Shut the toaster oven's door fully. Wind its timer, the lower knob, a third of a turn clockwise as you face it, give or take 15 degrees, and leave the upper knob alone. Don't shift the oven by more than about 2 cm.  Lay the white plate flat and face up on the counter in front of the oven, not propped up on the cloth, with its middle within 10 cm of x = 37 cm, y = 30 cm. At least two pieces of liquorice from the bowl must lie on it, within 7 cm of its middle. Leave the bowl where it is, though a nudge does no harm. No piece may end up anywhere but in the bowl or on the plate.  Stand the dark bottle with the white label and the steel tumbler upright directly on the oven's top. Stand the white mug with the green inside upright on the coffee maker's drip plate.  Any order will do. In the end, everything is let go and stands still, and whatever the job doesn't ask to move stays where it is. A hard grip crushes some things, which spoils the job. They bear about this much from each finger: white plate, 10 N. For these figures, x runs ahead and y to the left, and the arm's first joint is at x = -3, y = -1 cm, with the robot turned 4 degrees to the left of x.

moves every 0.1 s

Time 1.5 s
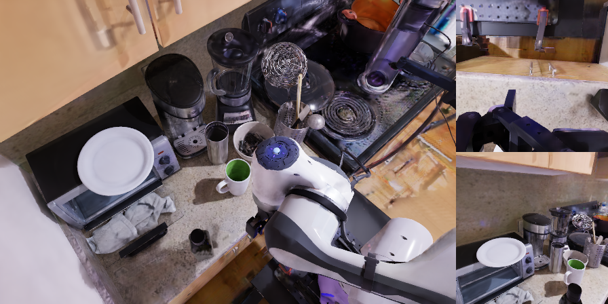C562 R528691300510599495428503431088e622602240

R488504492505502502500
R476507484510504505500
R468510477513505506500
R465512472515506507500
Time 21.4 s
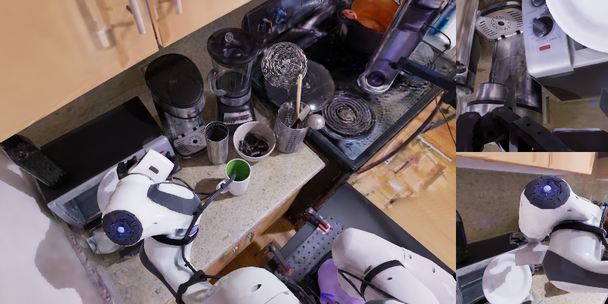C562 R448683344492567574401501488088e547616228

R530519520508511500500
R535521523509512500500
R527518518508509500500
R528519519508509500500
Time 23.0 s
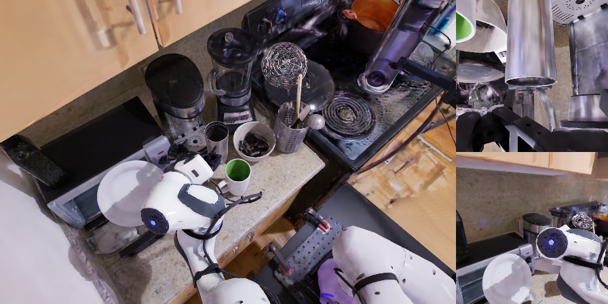C562 R481698362522552583404498527088e537635218

R515519506501505497500
R513518505501505497500
R513518505500505497500
R512518505500505497500
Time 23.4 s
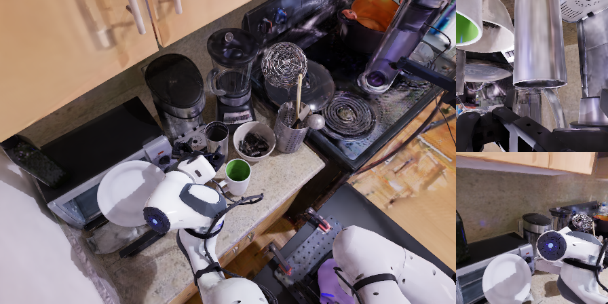C562 R484700363525551582405498530088e536637218

R512519505500504497500
R510517504500503497500
R508516502500503497500
R506515501500502497500
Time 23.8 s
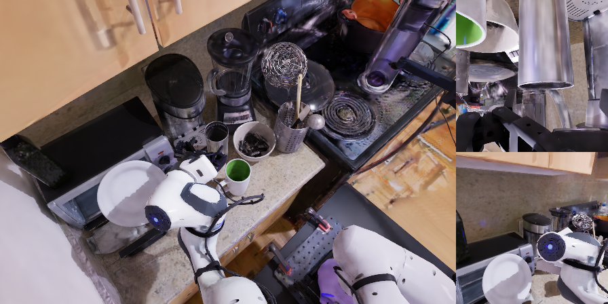C562 R485701364527550582405498532088e535639218

R504515500499502497500
R504515500499501497500
R504514500499501497500
R503512501
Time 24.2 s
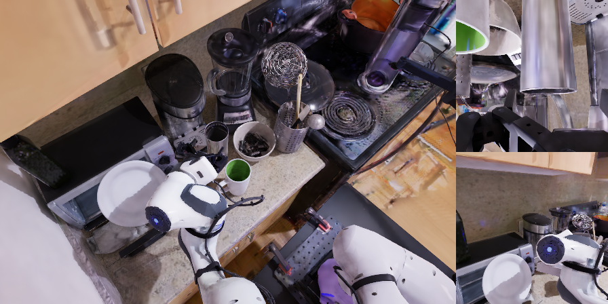C562 R486703364528550582406499533088e535639218

R502507502
R500503501
hold
R497498500
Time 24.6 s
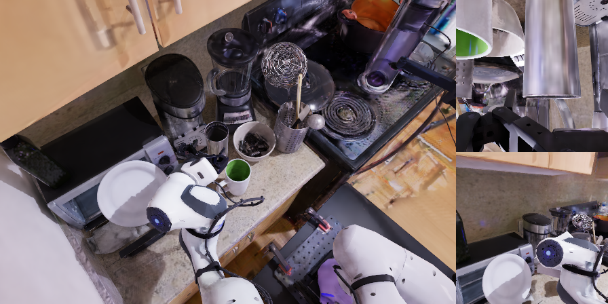C562 R487705364529549582406500534088e534641218

R498498499
hold
hold
hold
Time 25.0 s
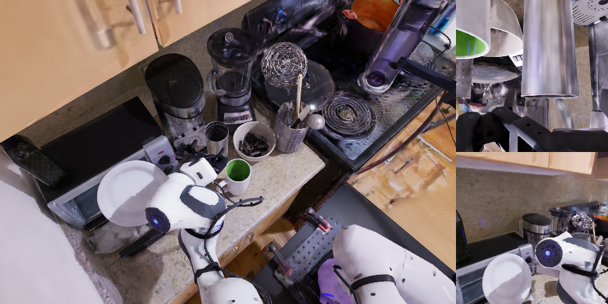C562 R486704364529549582406500534088e534641218

hold
R505506513
R509511523
R509513525
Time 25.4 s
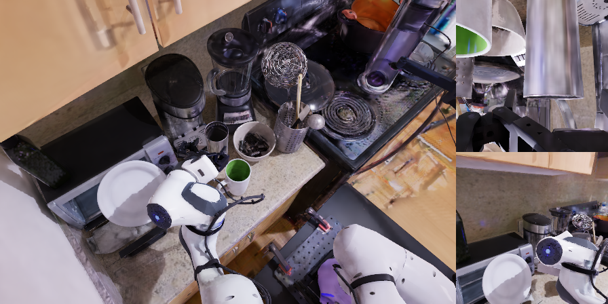C562 R488705367531549581406501535088e532641220

R507516526
R504516523
R501515519
R500514516
